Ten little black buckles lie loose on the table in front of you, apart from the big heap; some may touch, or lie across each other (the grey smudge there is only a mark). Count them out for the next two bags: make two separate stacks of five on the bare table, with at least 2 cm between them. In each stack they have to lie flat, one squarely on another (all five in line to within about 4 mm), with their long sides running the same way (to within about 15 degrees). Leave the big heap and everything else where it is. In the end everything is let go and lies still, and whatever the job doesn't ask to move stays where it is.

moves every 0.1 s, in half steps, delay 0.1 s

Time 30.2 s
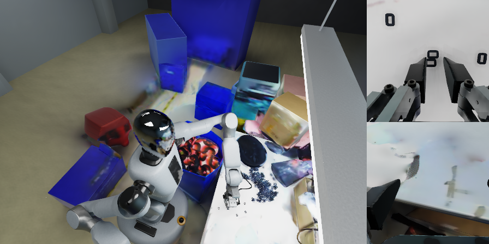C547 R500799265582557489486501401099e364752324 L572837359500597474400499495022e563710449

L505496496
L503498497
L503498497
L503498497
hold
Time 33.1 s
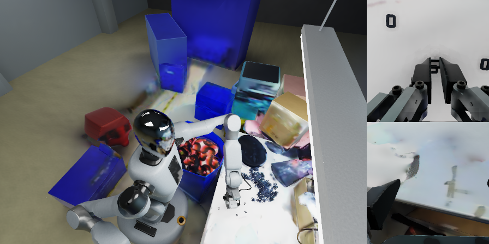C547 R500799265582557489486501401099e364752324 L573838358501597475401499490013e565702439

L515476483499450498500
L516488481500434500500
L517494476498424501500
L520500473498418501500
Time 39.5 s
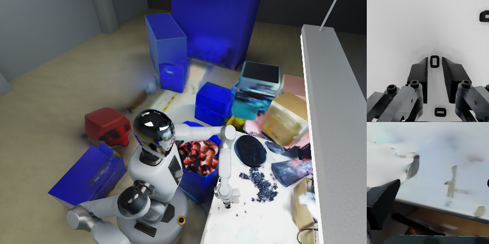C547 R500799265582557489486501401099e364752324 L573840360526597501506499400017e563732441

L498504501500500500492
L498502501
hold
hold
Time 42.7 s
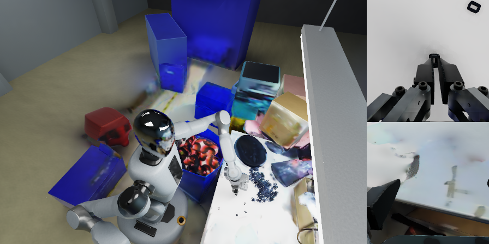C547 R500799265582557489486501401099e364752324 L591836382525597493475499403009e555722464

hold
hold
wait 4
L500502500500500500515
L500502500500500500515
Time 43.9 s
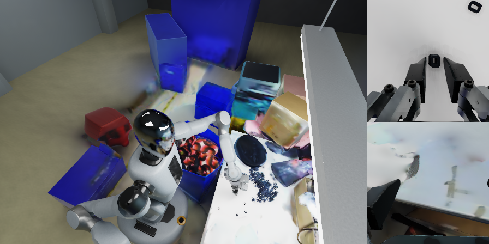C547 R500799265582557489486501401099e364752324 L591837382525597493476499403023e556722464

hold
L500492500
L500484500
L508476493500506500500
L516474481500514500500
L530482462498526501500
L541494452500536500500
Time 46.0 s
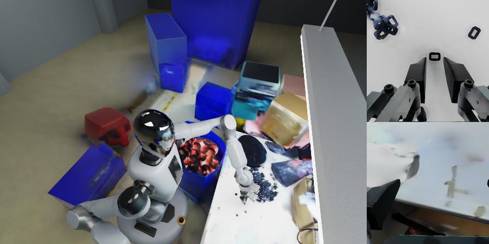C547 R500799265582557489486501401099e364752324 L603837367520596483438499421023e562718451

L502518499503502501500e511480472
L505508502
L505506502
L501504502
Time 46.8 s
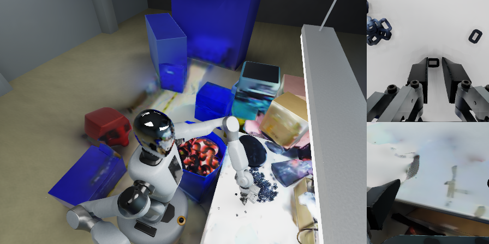C547 R500799265582557489486501401099e364752324 L604840366519597483437499422016e565713445

L500504504
L500502504
L499502503
L499502503500500500505
L499502503
L499494503
L499486503
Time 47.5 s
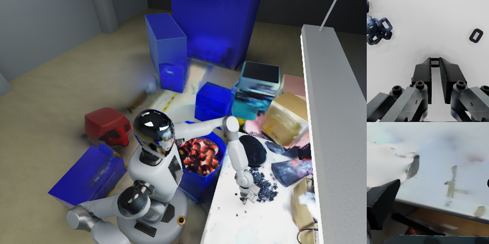C547 R500799265582557489486501401099e364752324 L604840366520597483437499422012e564713445

L489472489500488500500
L482458475500478500500e504472483
L457462444497460499500e511488463
L441470431499444498500
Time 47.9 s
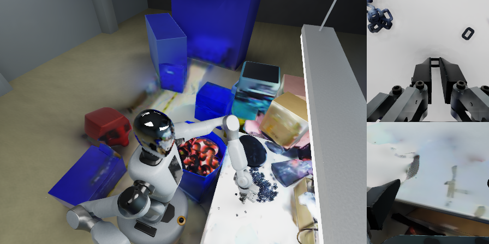C547 R500799265582557489486501401099e364752324 L601836364522597487450499414013e565712443

L421494424498440501500
L428506425498438501500
L444512445500454500500e501578454
L467508459500470500500e495578476
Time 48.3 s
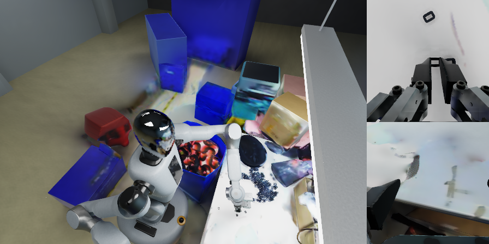C547 R500799265582557489486501401099e364752324 L587834351526597498491500400013e567717431

L484506481498484501500
L497498486
L504496494
L502496495
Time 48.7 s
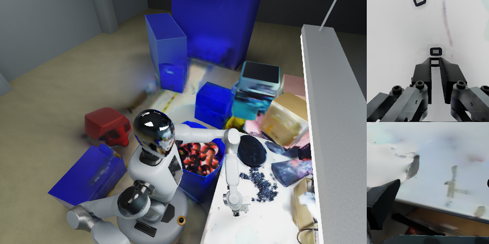C547 R500799265582557489486501401099e364752324 L584836347526597500501500400013e567726428

L502496495
L502496495
L503498497
L501498497
hold
L507504497498498501500
L516512498
L513516501
L505516502501498502500e493532505
L501512502e494534507
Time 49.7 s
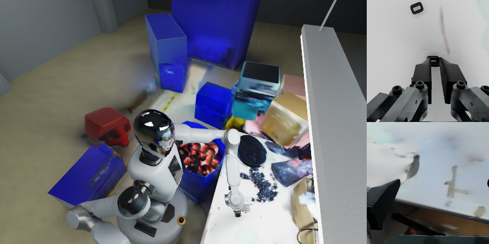C547 R500799265582557489486501401099e364752324 L586837346526597499502499400013e566727428

L498510505
L502504506
L502504506
L500504506
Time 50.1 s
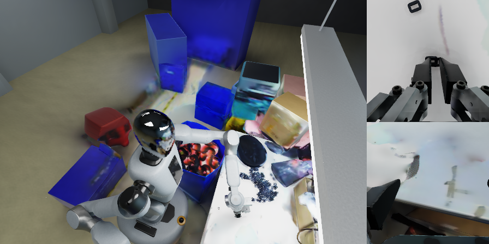C547 R500799265582557489486501401099e364752324 L586838346525597499503499400013e566731429

L500502504
hold
hold
hold
L500500500502500499514
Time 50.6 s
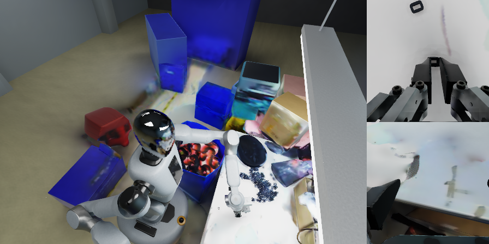C547 R500799265582557489486501401099e364752324 L586839347525597499503499400013e566731429

L500500500502500499511
L499500498500500500508
hold
hold
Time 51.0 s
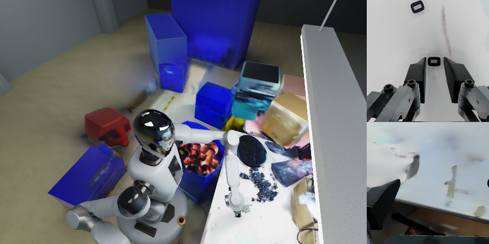C547 R500799265582557489486501401099e364752324 L586838347525597500503499400023e566731429

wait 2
L500492500
L500484500
L510470503499494498500
L519460503499488498500
L535474508500476500500e496510506
L548492513500468500500e494524502
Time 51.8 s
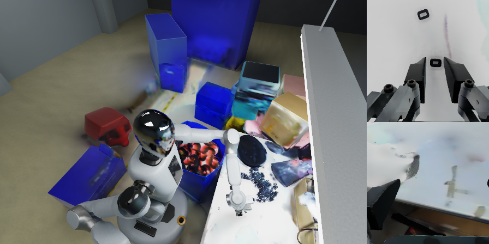C547 R500799265582557489486501401099e364752324 L589833347526597502509500400023e566729429

L553514520500464500500
L550520517500466500500
L539518513500474500500
L528516511500482500500
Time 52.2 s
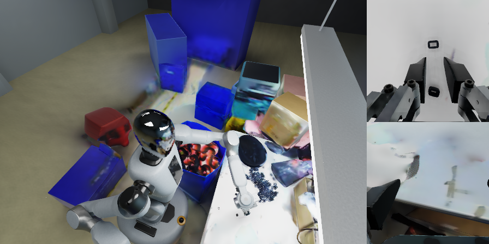C547 R500799265582557489486501401099e364752324 L598835351525597508532499405023e565733428

L512508504500490500500e495520498
Le496516501
L497500497
hold
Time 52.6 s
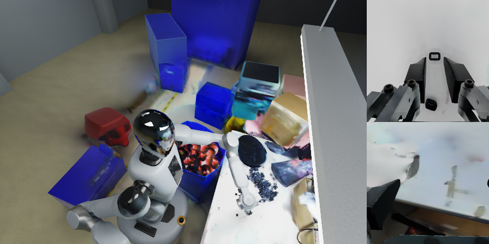C547 R500799265582557489486501401099e364752324 L601837352524597509538499408023e564736427

hold
L502508499
L504516500500502500500
L504518500
L503516503
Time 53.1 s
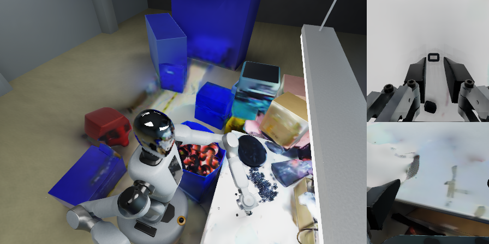C547 R500799265582557489486501401099e364752324 L601838351524597509538499407023e564737427

L503512501
L501510502
L500506500e495514504
L500504500e495514504
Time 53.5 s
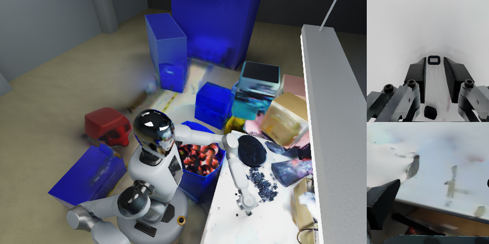C547 R500799265582557489486501401099e364752324 L602840352525597509538499407023e564738427

L496504501499502503485
L497504503501502502485
L500504504500500500490
L499504503
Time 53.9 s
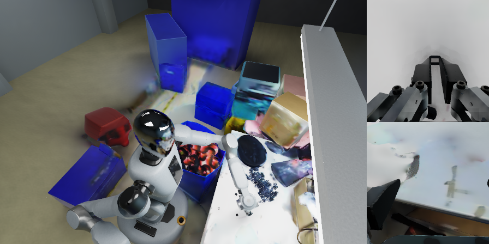C547 R500799265582557489486501401099e364752324 L602840351524597509537499407013e563739427

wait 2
L499502503500500500505
hold
L499496503
L499486503
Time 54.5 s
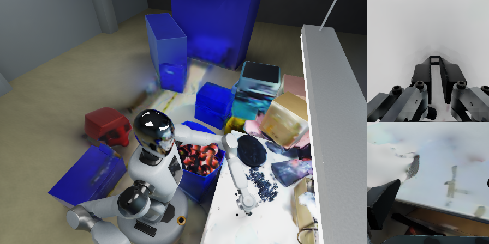C547 R500799265582557489486501401099e364752324 L602840352525597508537499407013e563739427

L490472497501506502500
L483458489500512500500
L464458480497524499500
L447468475497534499500
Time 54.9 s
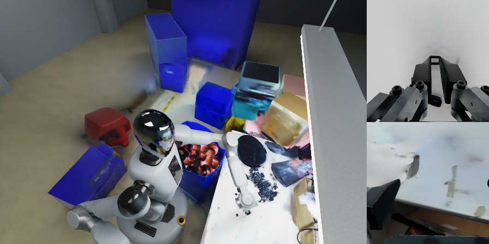C547 R500799265582557489486501401099e364752324 L598836352524597508531500405013e564737429

L437486477499536498500
L437498475499536498500
L452504482500528500500
L469502486498520501500
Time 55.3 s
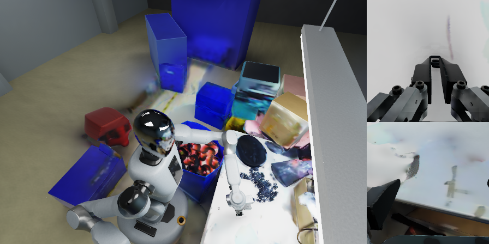C547 R500799265582557489486501401099e364752324 L587835348526597502508500400013e564736432

L489500494500510500500
L497498497
L501496497
L501496497
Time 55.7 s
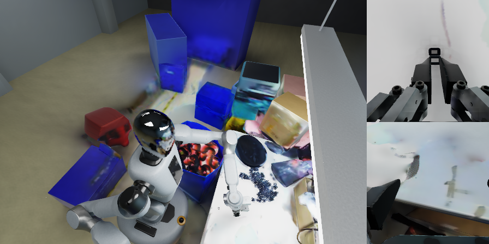C547 R500799265582557489486501401099e364752324 L584835347525597500501500400013e564736432

L501496497
L501496497
L501496497
L501496497
L501496497
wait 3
L506506500498498501500
L513512499
L511516502
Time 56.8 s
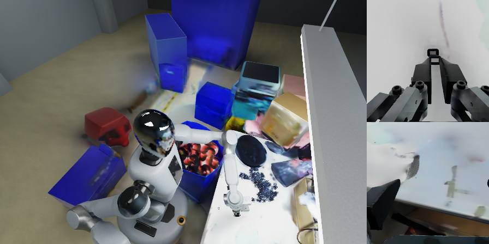C547 R500799265582557489486501401099e364752324 L585835346526597500501499400013e564736432

L506518504500498500500
L501514502e503492492
L499510503e503488492
hold
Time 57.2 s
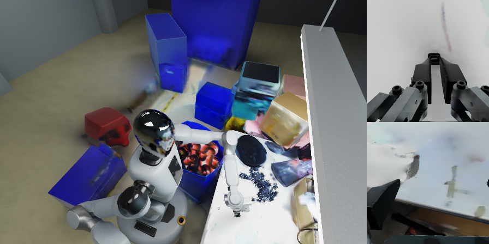C547 R500799265582557489486501401099e364752324 L585838347525597500502499400013e564736431

hold
hold
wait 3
L500500500500498500514
L500500500500500500511
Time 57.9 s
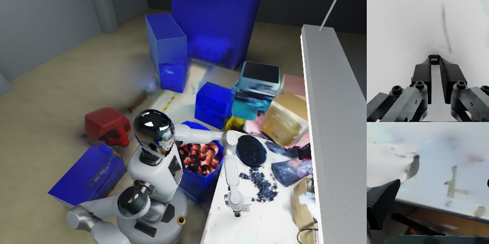C547 R500799265582557489486501401099e364752324 L586838347526597500502499400013e564735431

L500500500500500500508
hold
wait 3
L500492500
L500484500
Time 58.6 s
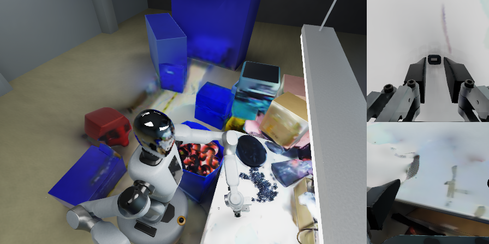C547 R500799265582557489486501401099e364752324 L586838347525597500503499400023e564735431

L483472507
L466466513
L427482522500504500500
L402496530
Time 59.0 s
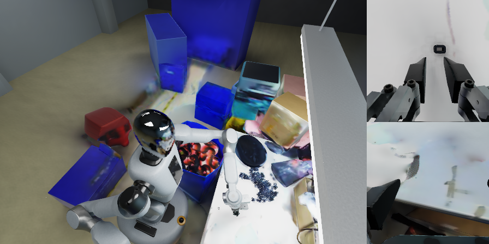C547 R500799265582557489486501401099e364752324 L581833349526597500504499400023e564733434

L384514539501506502500
L384522539501508502500
L408520529501506502500e501494504
L435516521e506484493
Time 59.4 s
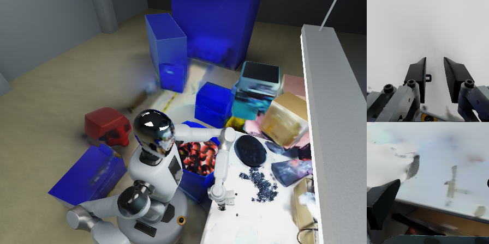C547 R500799265582557489486501401099e364752324 L561835356526596499501499400023e563734438

L475504508
L490500502
hold
hold
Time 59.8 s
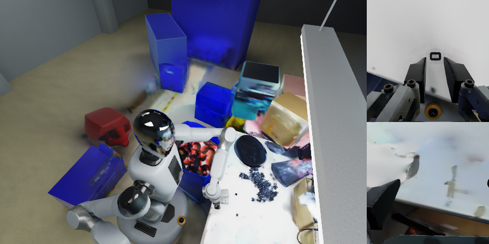C547 R500799265582557489486501401099e364752324 L555837358526597500500500400023e564733438

hold
L503508497
L505516496
L504520500501502502500
L501518502e506486489
L501512502e508480486
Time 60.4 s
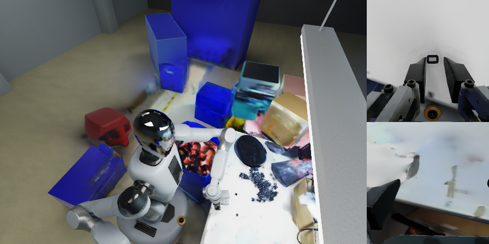C547 R500799265582557489486501401099e364752324 L556839357525597499499499400023e564733437

L505506502
L503506501
L501504502
L501504502500500500485
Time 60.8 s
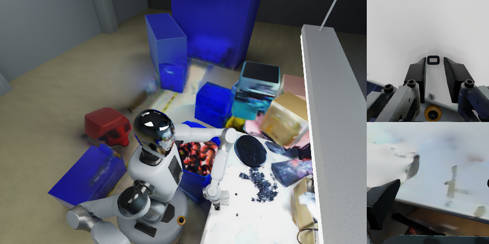C547 R500799265582557489486501401099e364752324 L556840357525597499499499400023e565731435

L501504502500500500485e502492495
L501504504500500500490e502492495
L500502504
hold
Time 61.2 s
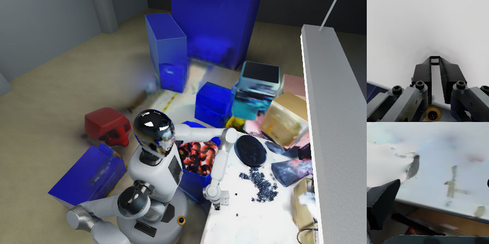C547 R500799265582557489486501401099e364752324 L556841357526597498498499400012e565730435

hold
L499502503500500500506
hold
L499494503
L499486503
L517470493
L534458482
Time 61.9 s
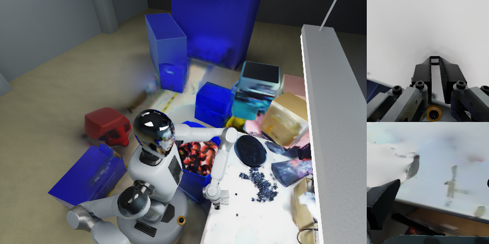C547 R500799265582557489486501401099e364752324 L556840358525597499499499400012e565730435

L571460468499496498500
L592472462
L607484456
L605496457497496497500
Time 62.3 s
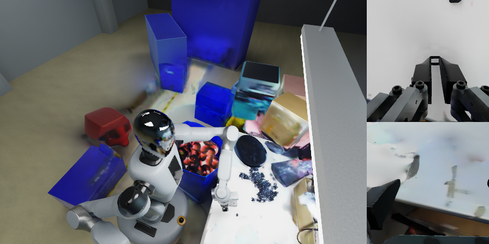C547 R500799265582557489486501401099e364752324 L569834353525597500499500400012e566726433

L581500466497494497500e498522484
L557500476e496526489
L523502487
L510498492
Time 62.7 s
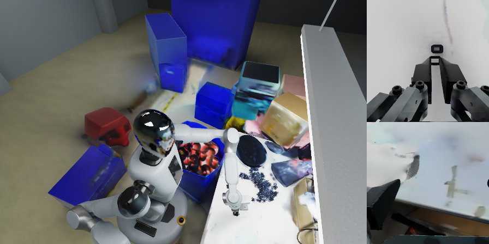C547 R500799265582557489486501401099e364752324 L583834348526597500502499400013e566728431

L502496493
L501496491
L499496492
L499496492
L500496496
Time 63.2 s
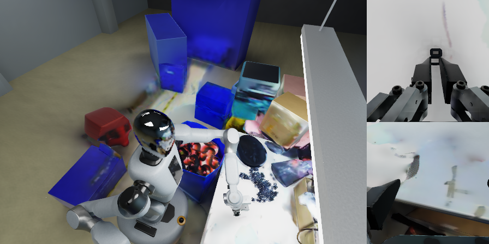C547 R500799265582557489486501401099e364752324 L584834347526597500502499400013e566728430

L500496496
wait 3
L506506500
L511512500500498500500
L511516502
L508518503
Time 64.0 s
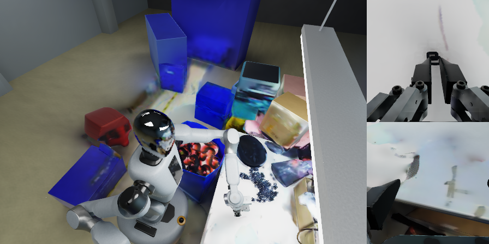C547 R500799265582557489486501401099e364752324 L585835346526597499502498400013e566729430

L503514503
L500510506e496518501
L498506505e497516503
L498506505
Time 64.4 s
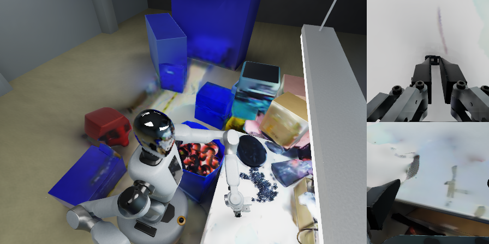C547 R500799265582557489486501401099e364752324 L586837346526596499502498400013e566731429

L500502506
L500502506
L501502504
hold
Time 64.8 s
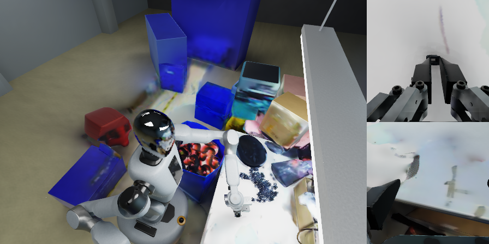C547 R500799265582557489486501401099e364752324 L586837346526597499502498400013e565731430

hold
hold
hold
L499500503
L500500504
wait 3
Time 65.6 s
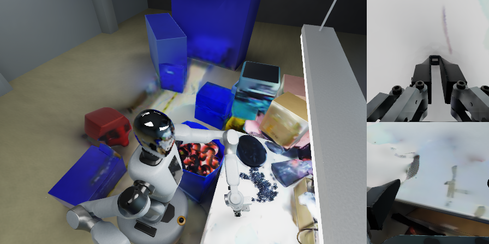C547 R500799265582557489486501401099e364752324 L586837347526597499503499400013e565731430

hold
L500500500500500500514
L500500500500500500511
L500500500500500500508
hold
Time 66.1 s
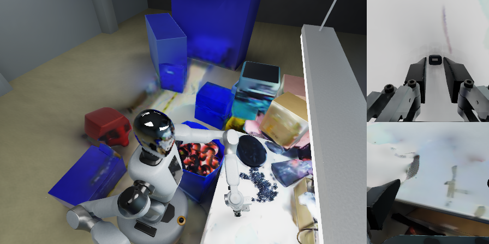C547 R500799265582557489486501401099e364752324 L586837347526597499503499400023e565731430

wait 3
L500492500
L500484500
L497464499
L497448497
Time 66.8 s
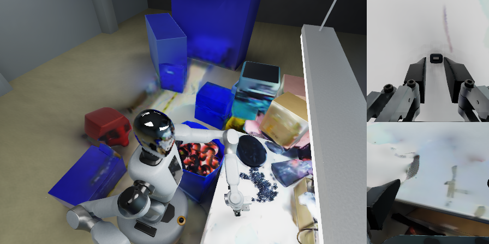C547 R500799265582557489486501401099e364752324 L585835348526597500503499400023e565730431

L491436495500500500510
L485430495500500500510
L485436495499500498511e502484510
L485444495499500498506e500486511
